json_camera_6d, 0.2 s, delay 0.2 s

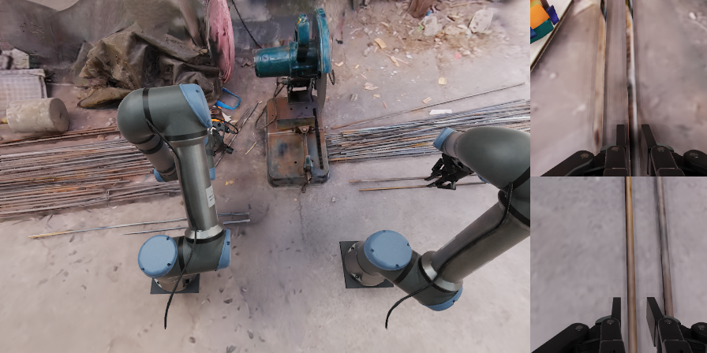R 660 23 1200, -41 42 81, -2 -89 45, 24. L -183 -136 1400, 23 0 97, 89 41 -21, 16. Camera 1200, 1 -46 -89
{"right": {"position": [0.660, 0.023, 1.200], "rotation": [-0.913, -0.165, -0.373, -0.024, -0.891, 0.454], "gripper": 0.024}, "left": {"position": [-0.183, -0.136, 1.400], "rotation": [0.397, -0.913, -0.098, 0.889, 0.409, -0.207], "gripper": 0.016}}

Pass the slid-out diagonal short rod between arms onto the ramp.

{"right": {"position": [0.660, 0.023, 1.200], "rotation": [-0.913, -0.164, -0.373, -0.025, -0.891, 0.454], "gripper": 0.024}, "left": {"position": [-0.183, -0.136, 1.400], "rotation": [0.397, -0.912, -0.098, 0.889, 0.409, -0.207], "gripper": 0.000}}
